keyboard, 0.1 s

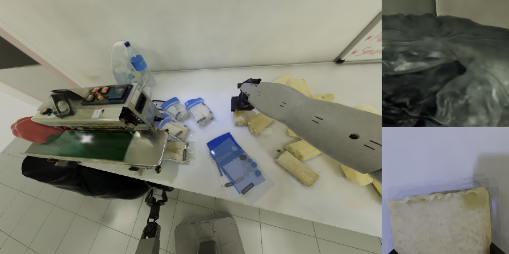R 178 523 384, 4 94 34, 99 0 -12, 52. L -398 834 -30, -15 37 92, 99 4 14, 89. Base. Camera 554, -16 86 48, 98 19 0

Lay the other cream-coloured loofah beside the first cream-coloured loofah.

R> d1 f6 s5 k1 l1 x8
